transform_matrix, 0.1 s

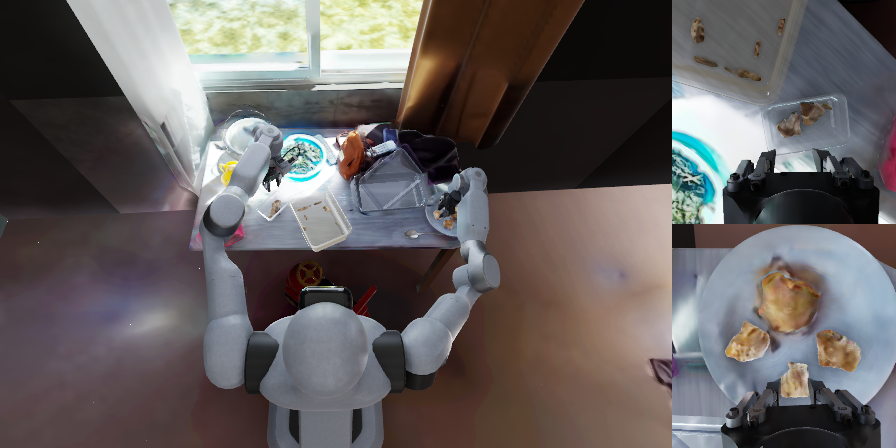R 633 -483 32, 13 8 -99, -99 -6 -14, 31. L 697 202 127, 4 8 -100, -68 73 3, 43. Camera -119 0 1317, 48 -3 -88, -2 -100 2
right matrix: 0.072 -0.988 0.133 0.633 -0.995 -0.062 0.077 -0.483 -0.068 -0.138 -0.988 0.032; gripper: 0.031
left matrix: -0.733 -0.679 0.040 0.697 -0.674 0.734 0.083 0.202 -0.085 0.034 -0.996 0.127; gripper: 0.043

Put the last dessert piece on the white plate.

right matrix: 0.073 -0.988 0.134 0.633 -0.995 -0.064 0.070 -0.483 -0.061 -0.138 -0.989 0.032; gripper: 0.043
